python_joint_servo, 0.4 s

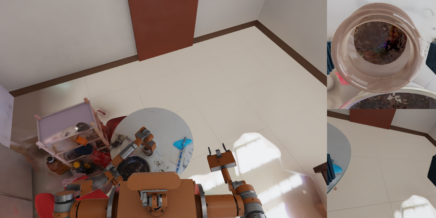R joints 70 -69 -85 -119 14 29 -9, 391 -382 258, 94 2 -35, 13 -95 29, 88. L joints -115 -103 137 -74 -11 100 -9, 470 102 108, -1 0 -100, -64 -77 1, 86. Camera -81 -42 1470, 55 1 -83, -3 -100 -2
right.servo_j([1.219, -1.210, -1.478, -2.071, 0.236, 0.514, -0.162])
right.gripper.move(0.088)
left.servo_j([-2.010, -1.791, 2.383, -1.289, -0.184, 1.744, -0.160])
left.gripper.move(0.086)

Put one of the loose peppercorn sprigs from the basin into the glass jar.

left.servo_j([-2.021, -1.796, 2.379, -1.330, -0.189, 1.796, -0.165])
